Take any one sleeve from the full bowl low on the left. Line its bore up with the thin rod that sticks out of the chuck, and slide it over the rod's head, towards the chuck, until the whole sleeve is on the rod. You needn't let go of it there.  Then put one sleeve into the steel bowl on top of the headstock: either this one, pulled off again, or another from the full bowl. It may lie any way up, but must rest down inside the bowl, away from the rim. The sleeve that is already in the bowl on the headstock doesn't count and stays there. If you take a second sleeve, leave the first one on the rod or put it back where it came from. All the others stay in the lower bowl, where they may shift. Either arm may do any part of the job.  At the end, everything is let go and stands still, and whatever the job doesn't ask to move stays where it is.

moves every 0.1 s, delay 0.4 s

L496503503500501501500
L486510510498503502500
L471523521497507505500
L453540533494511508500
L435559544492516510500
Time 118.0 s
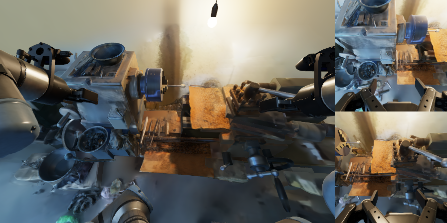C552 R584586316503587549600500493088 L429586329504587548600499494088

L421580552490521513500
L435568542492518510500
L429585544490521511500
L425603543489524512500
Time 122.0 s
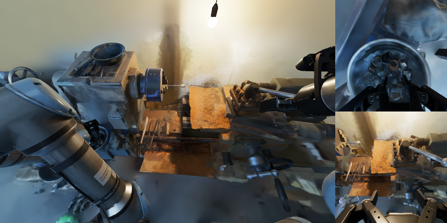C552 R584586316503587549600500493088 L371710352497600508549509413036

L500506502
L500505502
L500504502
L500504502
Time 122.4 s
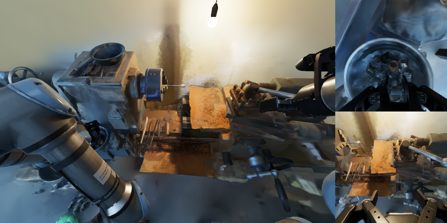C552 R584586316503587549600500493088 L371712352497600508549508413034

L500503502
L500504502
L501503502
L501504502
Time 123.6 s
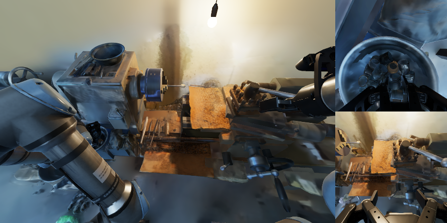C552 R584586316503587549600500493088 L371715352497600508549509413034

L502501500
L502501500
hold
hold
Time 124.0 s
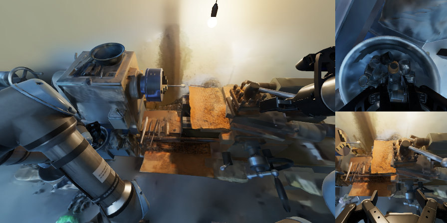C552 R584586316503587549600500493088 L371716352497600508549509413034

hold
L502501500500500499466
L502501500500500499466
L502501500500500499466
L502501500
L501500500500500500471
L501500500500500500471
L501500500500500500471
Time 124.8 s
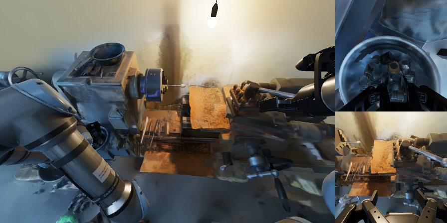C552 R584586316503587549600500493088 L371716353497600509549509413032

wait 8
L501495499
L501489498
L501478496
L500468495
L500455493
L500445492
L504433489
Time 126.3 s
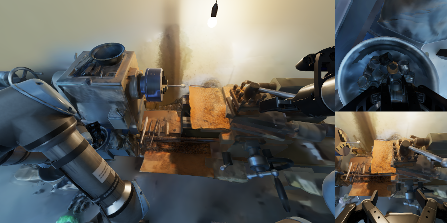C552 R584586316503587549600500493088 L371715352498600508549508413029

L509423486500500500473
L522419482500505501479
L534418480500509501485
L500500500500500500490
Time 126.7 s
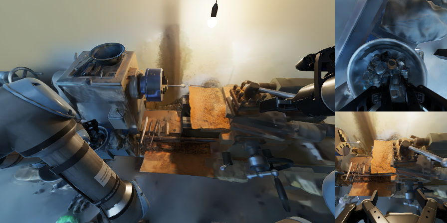C552 R584586316503587549600500493088 L371706350498600508549508413024

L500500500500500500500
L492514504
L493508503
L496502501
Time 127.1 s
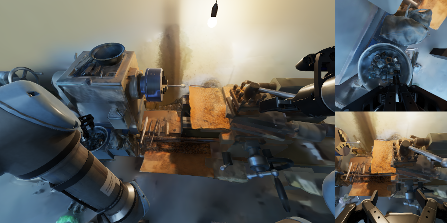C552 R584586316503587549600500493088 L375688347498600508547508412002

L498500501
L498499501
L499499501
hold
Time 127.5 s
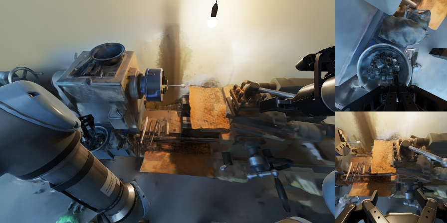C552 R584586316503587549600500493088 L375690347498600508547508412000

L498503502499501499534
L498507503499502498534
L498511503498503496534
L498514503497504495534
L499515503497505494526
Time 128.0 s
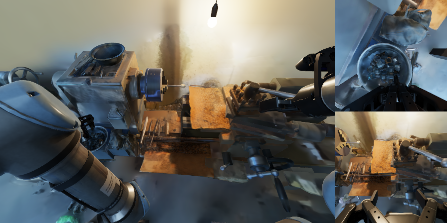C552 R584586316503587549600500493088 L374690347498600508547508412000

L499515503497505494513
L499516504497505494500
L498516504497505494500
L498516504496505494500
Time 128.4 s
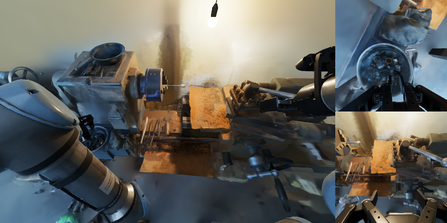C552 R584586316503587549600500493088 L374692348500600507546506411028

L498516504496505494500
L498516503496505494500
L498516503496505494500
L499516503497505495500
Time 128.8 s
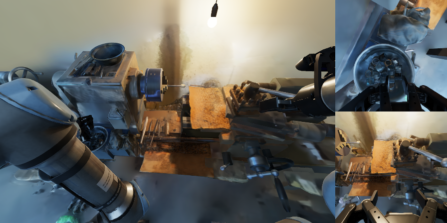C552 R584586316503587549600500493088 L373696349505600504543501410034

L499516503497505495500
L499516503497505494500
L499516503497505494500
L499516503496505494500
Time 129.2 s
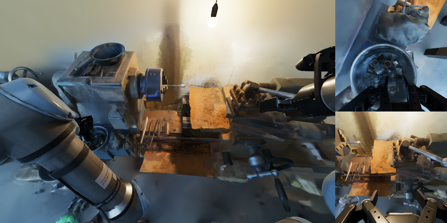C552 R584586316503587549600500493088 L373700350510599501539497408034

L499516503496505494500
L499514503497504495500
L500514502498503496500
L501513501498503497500
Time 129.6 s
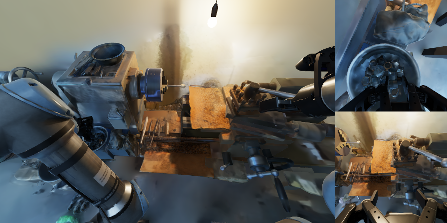C552 R584586316503587549600500493088 L372703351515599498535493407034

L501513501499502498500
L502512500
L502511500
L502510500
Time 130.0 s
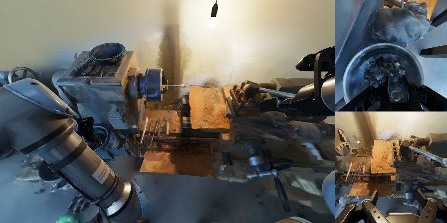C552 R584586316503587549600500493088 L372707352518598495532489406034

L502509500
L503508500
L503508499
L503507499
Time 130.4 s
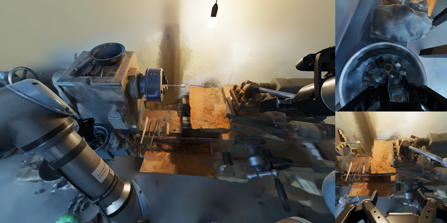C552 R584586316503587549600500493088 L372710352520598494530488406034

L503506499
L503506499
L503506499
L503506499
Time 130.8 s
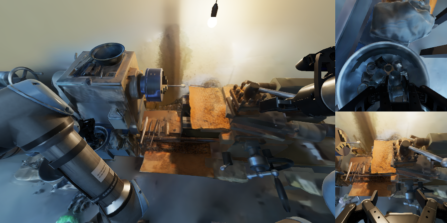C552 R584586316503587549600500493088 L372712352520598494530488405034

L503505499
L503505499
L503505499
L503505499
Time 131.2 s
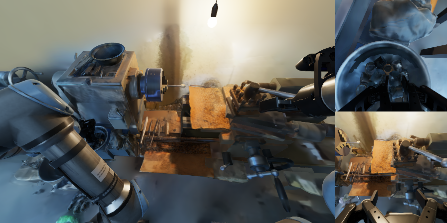C552 R584586316503587549600500493088 L372713352520598494530488405034

L503505499
L503505499
L504505499
L504505499
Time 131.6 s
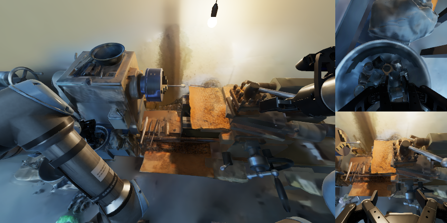C552 R584586316503587549600500493088 L372714352520598494530488405034

L503504500
L503503500
L502502500
L502501500
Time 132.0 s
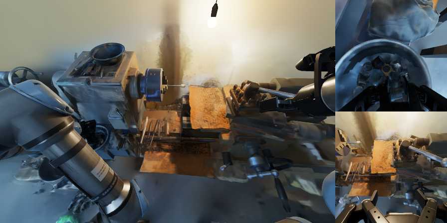C552 R584586316503587549600500493088 L373715351520598494530488405034

L502501500
L502501500
L502501500
L502501500
L502501499500500499466
L502501499500500499466
L502501499500500499466
L502501499
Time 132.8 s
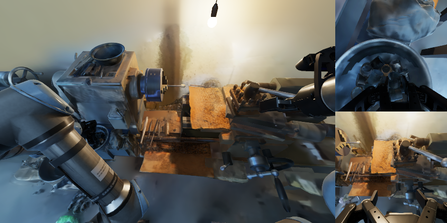C552 R584586316503587549600500493088 L373715352520598494530488405034

L502501499499500500472
L502501499499501500472
L502501499499501500472
hold
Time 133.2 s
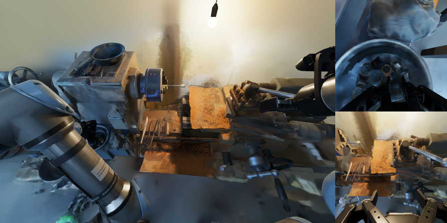C552 R584586316503587549600500493088 L373715352520598494530488405028

hold
hold
hold
hold
hold
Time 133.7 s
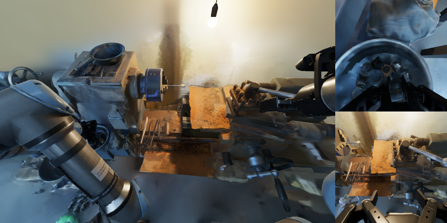C552 R584586316503587549600500493088 L373716351520598493530488405028

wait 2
L499495500
L498489499
L495478498
L492468498
L489454497
L488444496
L494432494
L500422491502501502490
L518420488503505505490
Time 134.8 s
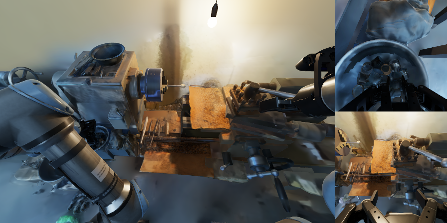C552 R584586316503587549600500493088 L373712351521598493529487405028

L534421485505509508490
L552428483506512510490
L545447487505510509490
L552452486506511510490
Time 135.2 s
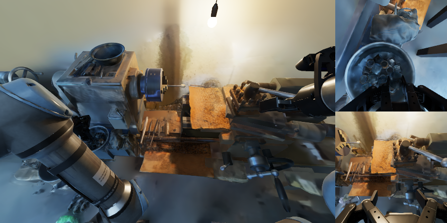C552 R584586316503587549600500493088 L372697349520598493529487405028

L557453486506511510490
L565450484506512511490
L572447485507513512490
L557458488506511509490
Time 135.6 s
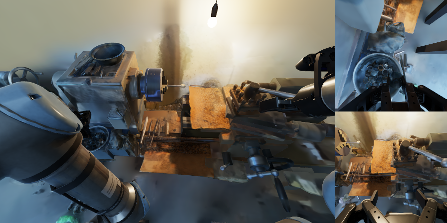C552 R584586316503587549600500493088 L381680345513599495522492403028

L559458489506511510490
L561456491506511509490
L568451492506511510490
L575447494505509508490
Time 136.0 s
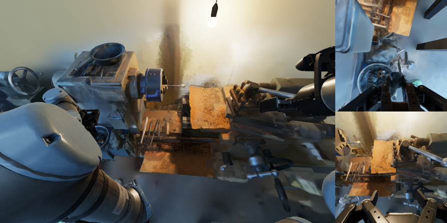C552 R584586316503587549600500493088 L396669341505600499513499401028

L559458496503506506490
L561457497502504504490
L563456500502502503490
L569450503502502502490
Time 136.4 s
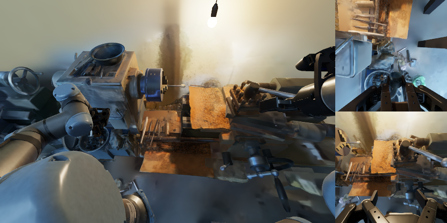C552 R584586316503587549600500493088 L411659339497600504504504400028

L575446505
L559457505
L561456506
L563455507501501501490
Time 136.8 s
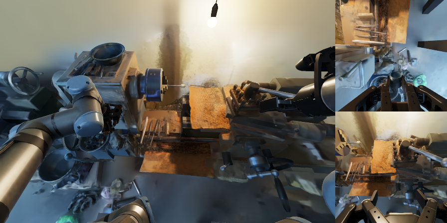C552 R584586316503587549600500493088 L426649338494600506499506400028

L570451509
L576447510501501501490
L560458508
L561457508501501501490
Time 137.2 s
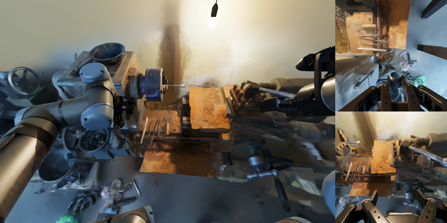C552 R584586316503587549600500493088 L442638339493600506498506400028

L563456508
L570451509502501501490
L576448510
L560458508
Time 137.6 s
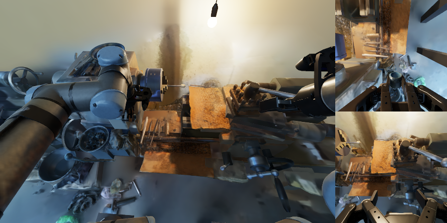C552 R584586316503587549600500493088 L459627341492599507497506400028

L562457508501501501490
L564456508
L571452509501502501490
L575449509
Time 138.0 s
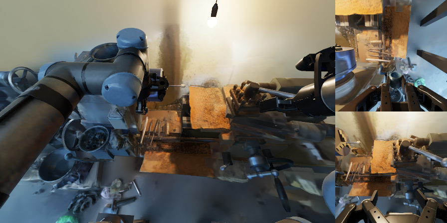C552 R584586316503587549600500493088 L474616343491599507496507400028

L559460507
L559459507
L542471505
L529479504
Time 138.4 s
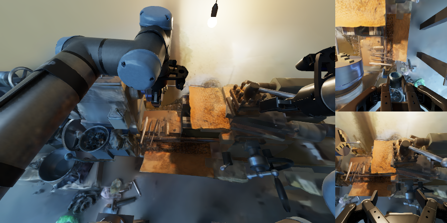C552 R584586316503587549600500493088 L490606344491599508495507400028

L517487502
L509493501
L504496501
L502497500
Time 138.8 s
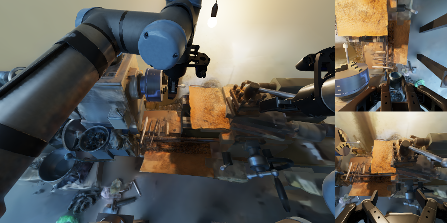C552 R584586316503587549600500493088 L503597346490599508494508400028

hold
hold
hold
hold
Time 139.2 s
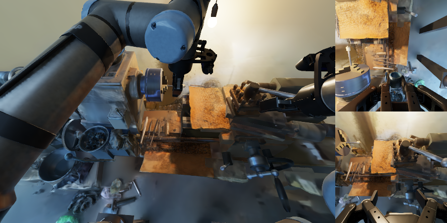C552 R584586316503587549600500493088 L507594346490599508494508400028

hold
L501503506
L508508523500500501490
L518517548
L529530577
L540547602
L534541585
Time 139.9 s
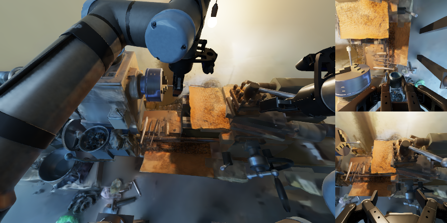C552 R584586316503587549600500493088 L507594346490599509494508400028

L540556597
L543572604501501501490
L535561584
L538576590
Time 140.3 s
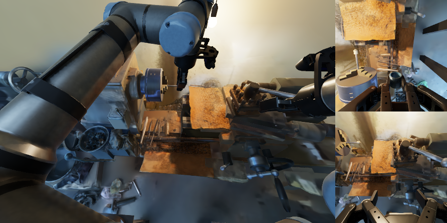C552 R584586316503587549600500493088 L513600362490599509494508400028

L538586588
L530570569
L530576566
L526571556
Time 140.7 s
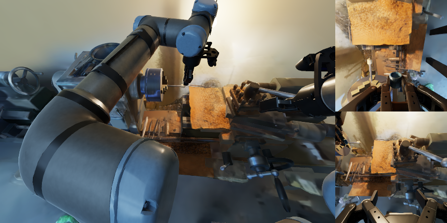C552 R584586316503587549600500493088 L522614385489599509494509401028

L521561545
L515545531
L510529519
L506516510
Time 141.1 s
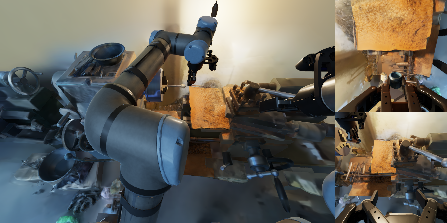C552 R584586316503587549600500493088 L530632403489599510493509401028

L504509505
L502505502
L502503501
L502502501
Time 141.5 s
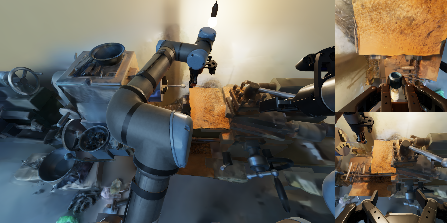C552 R584586316503587549600500493088 L534643411489599510493509401028

hold
hold
hold
hold
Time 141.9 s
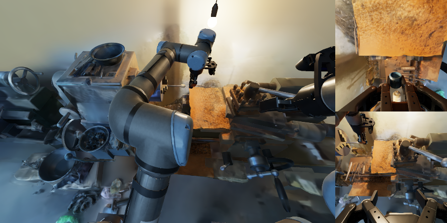C552 R584586316503587549600500493088 L534645412489599510493509401028

hold
L495499498
L491499498
L490499498
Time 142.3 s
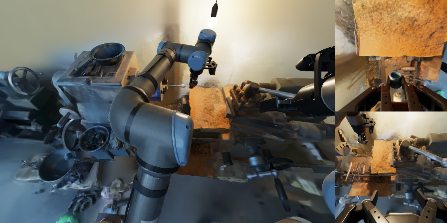C552 R584586316503587549600500493088 L535645413489599510493509401028

L487497498
L486496498
L488497499
L487497499
L486497500
L486497501
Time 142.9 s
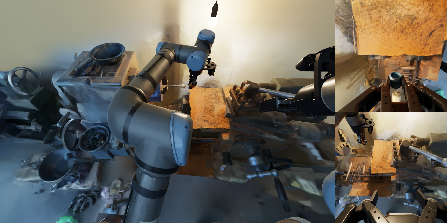C552 R584586316503587549600500493088 L533645412489599509493508401028

L485497501
L484497501
L485497501
L484498501
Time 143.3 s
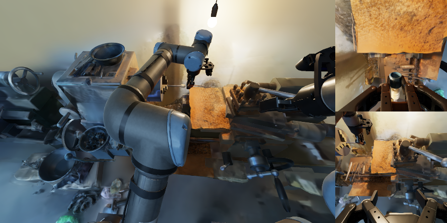C552 R584586316503587549600500493088 L530645411489599509493509401028

L484498501
L484498501
L485498501
L486498501
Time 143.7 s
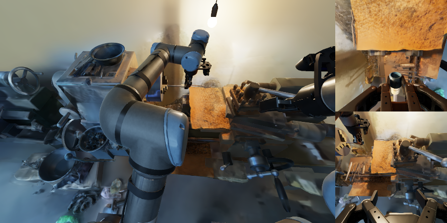C552 R584586316503587549600500493088 L527645412489599509493509401028

L487498501
L488498501
L489498501
L490498501
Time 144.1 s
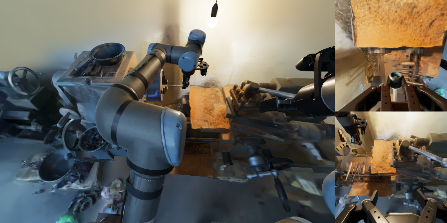C552 R584586316503587549600500493088 L523645412489599509493509401028

L491498501
L491498501
L492498501
L492498501
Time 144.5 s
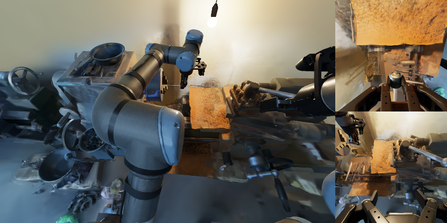C552 R584586316503587549600500493088 L520645412489599509493509401028

L494498501
L494498500
L495498500
L495498500
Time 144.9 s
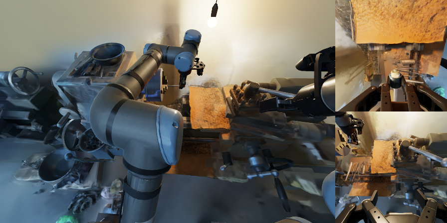C552 R584586316503587549600500493088 L519645412489599509493509401028

L495498500
L495498501
L495498501
L495498501
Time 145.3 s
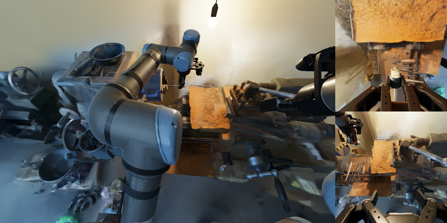C552 R584586316503587549600500493088 L517645412489599509493509401028

L495498501
L495498500
L495498500
L495498500
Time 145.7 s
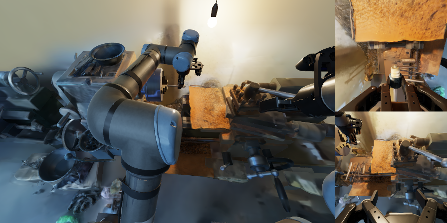C552 R584586316503587549600500493088 L516645412489599509493509401028

L496498500
L497498501
L498498501
L499498501
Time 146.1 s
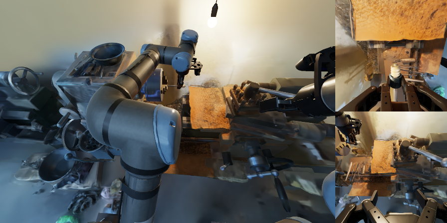C552 R584586316503587549600500493088 L515645412489599509493509401028

L499498500
hold
hold
hold
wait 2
